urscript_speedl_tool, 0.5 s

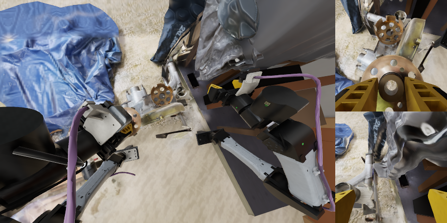R 261 347 148, -17 54 83, 98 -1 21, 93. L -104 285 -2, 45 77 45, 69 2 -72, 31. Camera 855, 9 99 10, 100 -9 0

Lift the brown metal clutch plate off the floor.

speedl(in_tool([0.000, 0.000, 0.000, 0.00, 0.00, 0.00]), a=5) # right
rq_move(0) # right
speedl(in_tool([-0.062, 0.130, -0.010, -0.08, -0.02, 0.00]), a=5) # left
rq_move(255) # left
